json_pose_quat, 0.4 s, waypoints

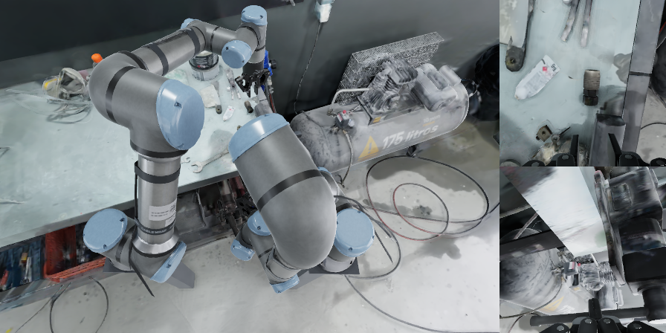R 243 -165 -16, 86 -43 -27, 12 -34 93, 0. L 568 -62 134, -4 -1 -100, 44 -90 -1, 30. Camera -200 -42 957, 47 -1 -88, 0 -100 2
{"right": {"position": [0.243, -0.165, -0.016], "rotation": [0.469, 0.728, 0.328, 0.378], "gripper": 0.000}, "left": {"position": [0.568, -0.062, 0.134], "rotation": [0.001, -0.974, -0.226, 0.018], "gripper": 0.030}}

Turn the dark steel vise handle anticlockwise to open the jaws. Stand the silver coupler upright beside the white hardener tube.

{"right": {"position": [0.262, -0.222, -0.016]}, "left": {"position": [0.592, -0.054, 0.105], "rotation": [-0.025, -0.967, -0.212, 0.137], "gripper": 0.056}}
